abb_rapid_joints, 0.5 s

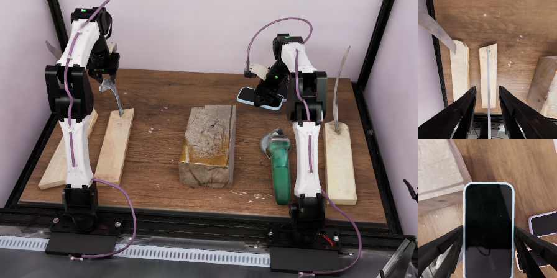R joints 7 132 125 -72 -22 -63, 479 -183 127, 13 38 -91, 95 -30 1, 75. L joints 1 113 121 -87 1 -3, 401 311 228, 19 0 -98, 6 -100 1, 35. Camera -668 -92 1045, 71 5 -70, 8 -100 0
T_ROB_R: MoveAbsJ [7.2,131.6,124.5,-72.0,-21.6,-63.4], vmax, fine, tool0;
T_ROB_R: g_MoveTo 75.0;
T_ROB_L: MoveAbsJ [0.9,112.9,120.8,-87.0,0.5,-2.8], vmax, fine, tool0;
T_ROB_L: g_MoveTo 35.2;

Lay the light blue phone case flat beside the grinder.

T_ROB_R: MoveAbsJ [1.0,136.3,131.8,-73.7,-23.3,-64.3], vmax, fine, tool0;
T_ROB_R: g_MoveTo 33.8;
T_ROB_L: MoveAbsJ [0.5,108.9,115.3,-82.9,0.3,-3.0], vmax, fine, tool0;
T_ROB_L: g_MoveTo 36.4;
